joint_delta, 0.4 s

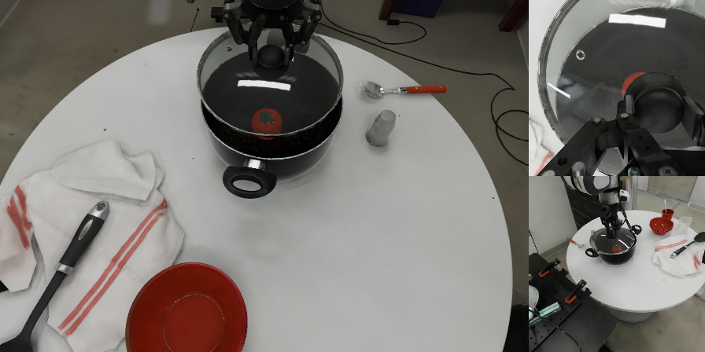R joints 3 19 -6 -135 2 152 -3, 497 -29 170, -5 -1 -100, 3 100 -1, 46. Camera 912 -44 560, -46 1 -89, 2 100 0

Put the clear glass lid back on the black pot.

R496511506527512513487460
